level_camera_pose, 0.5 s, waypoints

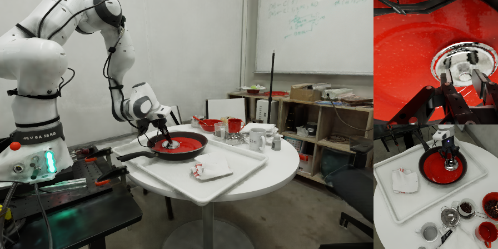R -104 402 1081, 34 91 24, -31 -14 94, 32. Camera 450, -1 28 96, 100 3 0
R474601520534591524469486594032

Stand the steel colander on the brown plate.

R492586520530592524458490590032
